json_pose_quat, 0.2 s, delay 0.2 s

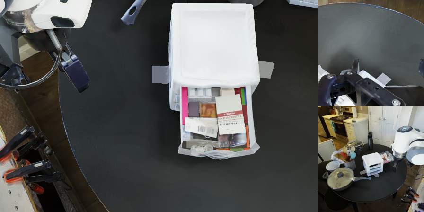R 350 71 245, 3 -18 -98, -12 98 -18, 89. Camera 344 -279 916, 16 30 -94, 88 -48 0
{"arm": {"position": [0.350, 0.071, 0.245], "rotation": [0.011, -0.063, 0.994, -0.091], "gripper": 0.089}}

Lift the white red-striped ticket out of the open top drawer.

{"arm": {"position": [0.400, 0.035, 0.237], "rotation": [0.015, -0.163, 0.982, -0.091], "gripper": 0.087}}
